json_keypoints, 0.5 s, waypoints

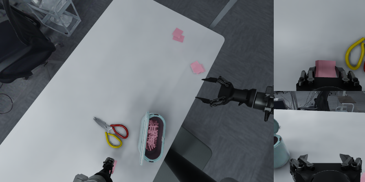R 297 -334 173, 78 21 -59, 26 -96 0, 89. L 395 193 62, 2 0 -100, 33 -94 1, 54. Camera 436 -37 762, 12 -18 -98, -77 -63 2
{"right": {"points": [203.1, -359.1, 243.8, 282.4, -281.0, 173.0, 311.3, -386.5, 173.5]}, "left": {"points": [392.7, 193.0, 181.6, 407.0, 158.1, 61.9, 382.8, 228.0, 61.4]}}

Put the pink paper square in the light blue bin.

{"left": {"points": [225.4, 117.1, 272.3, 255.3, 81.6, 156.3, 227.8, 145.4, 150.6]}}
